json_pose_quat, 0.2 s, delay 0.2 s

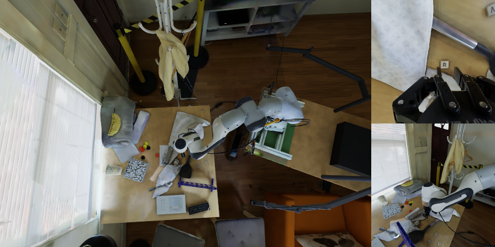R 576 481 51, 0 0 -100, -58 82 0, 32. Camera 494 621 1552, 8 -23 -97, -94 -34 0
{"arm": {"position": [0.576, 0.481, 0.051], "rotation": [0.000, -0.304, 0.953, 0.000], "gripper": 0.032}}

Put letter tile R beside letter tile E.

{"arm": {"position": [0.574, 0.480, 0.039], "rotation": [0.001, -0.303, 0.953, 0.000], "gripper": 0.031}}
